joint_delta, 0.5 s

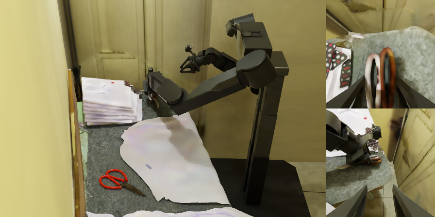R joints 19 9 -7 -140 -10 -3 63, 411 -250 157, 85 -2 -53, -2 -100 0, 40. L joints 56 8 -79 54 51 -16 -53, 571 -205 26, 12 -46 -88, -97 -23 -2, 46. Torso joints 80. Base. Camera 426 1639 1251, 4 -81 -58, -100 -5 0

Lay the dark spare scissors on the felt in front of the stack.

R500500500500500500500499 L498503498492498496507525 B500500500
